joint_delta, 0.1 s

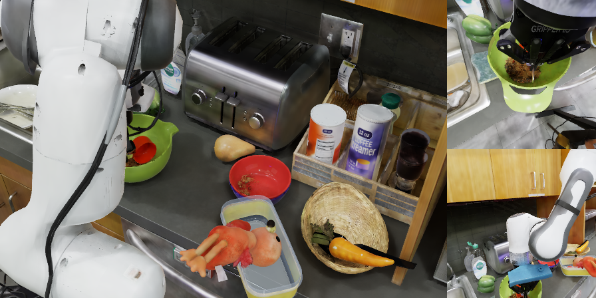R joints 20 16 30 -136 -16 148 73, 316 395 58, 0 0 -100, -20 -98 0, 3. Camera -175 -479 978, 50 54 -68, 73 -68 0

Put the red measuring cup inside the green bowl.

R499494500494500502501497
